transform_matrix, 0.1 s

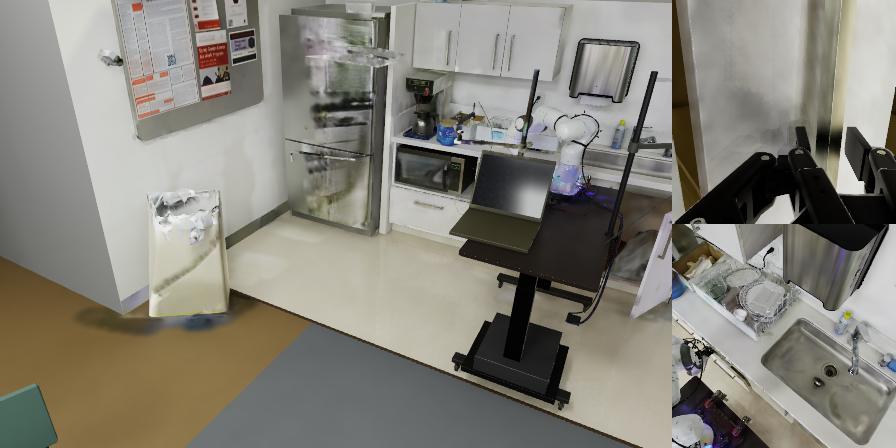R 392 463 -279, 78 0 -63, -63 0 -78, 32. Camera -3036 -241 1180, 76 45 -46, 51 -86 0
matrix: -0.006 -0.627 0.779 0.392 -1.000 0.003 -0.005 0.463 0.001 -0.779 -0.627 -0.279; gripper: 0.032

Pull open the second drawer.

matrix: -0.011 -0.641 0.768 0.386 -1.000 0.004 -0.010 0.463 0.004 -0.768 -0.641 -0.283
